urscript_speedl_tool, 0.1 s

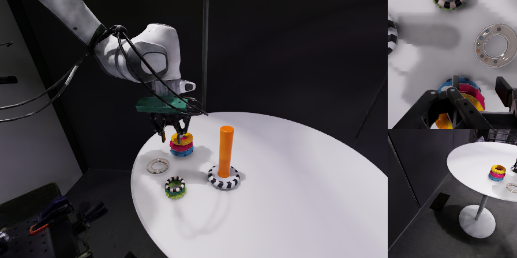R -84 320 506, -1 100 0, -99 0 15, 53. Camera 428, -1 48 88, 100 2 0

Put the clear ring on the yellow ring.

speedl(in_tool([0.022, 0.014, 0.001, 0.00, 0.00, 0.00]), a=5)
rq_move(102)
